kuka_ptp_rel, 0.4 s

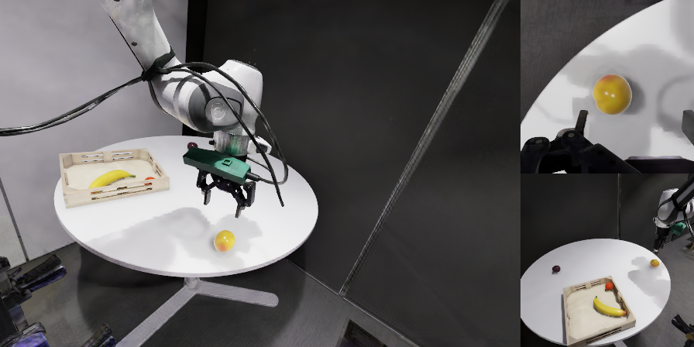R joints -13 26 1 -117 -2 142 -24, 581 -128 138, -2 -2 -100, -25 97 -1, 88. Camera 196 -432 502, 78 44 -44, 56 -80 20

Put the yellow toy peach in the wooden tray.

PTP_REL {A1 -0.11, A2 2.27, A3 -0.11, A4 0.70, A5 -0.46, A6 1.69, A7 -0.21}
